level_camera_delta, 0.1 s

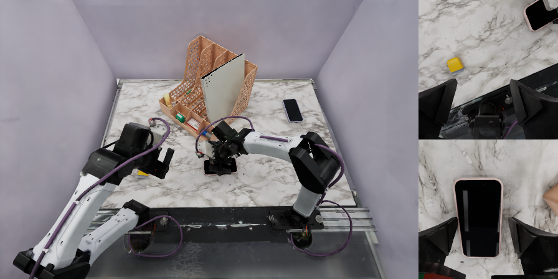R 40 822 344, -50 86 -5, -11 -1 99, 84. L -186 657 277, 24 83 50, 91 0 -42, 85. Camera 851, 0 87 49, 100 0 0

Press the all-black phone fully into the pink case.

R503488497499500499501 L500500500500500500501
